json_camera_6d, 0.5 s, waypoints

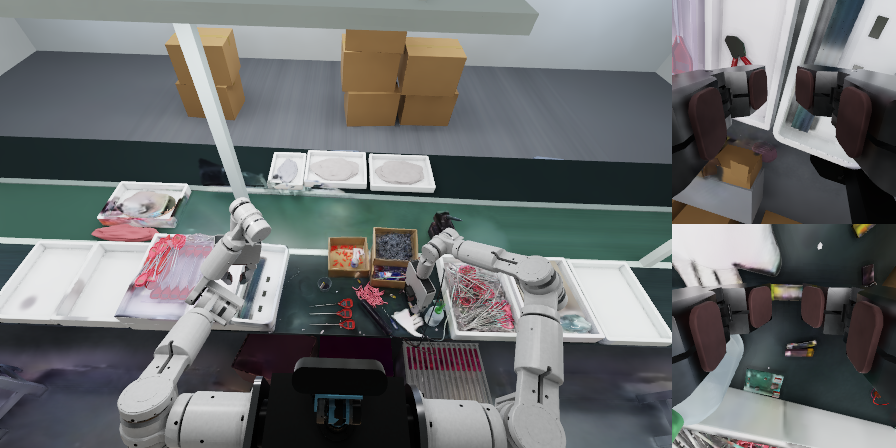R 350 369 1426, 5 60 80, -27 -76 59, 28. L -403 228 1251, -27 62 73, 95 6 31, 36. Camera 1358, 2 -62 -78
{"right": {"position": [0.350, 0.369, 1.426], "rotation": [-0.962, 0.245, -0.121, -0.268, -0.760, 0.592], "gripper": 0.028}, "left": {"position": [-0.403, 0.228, 1.251], "rotation": [-0.151, -0.780, 0.608, 0.950, 0.055, 0.308], "gripper": 0.036}}

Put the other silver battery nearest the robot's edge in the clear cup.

{"right": {"position": [0.337, 0.359, 1.417], "rotation": [-0.832, 0.511, -0.216, -0.543, -0.672, 0.504], "gripper": 0.028}, "left": {"position": [-0.403, 0.228, 1.251], "rotation": [-0.151, -0.780, 0.607, 0.950, 0.055, 0.307], "gripper": 0.036}}
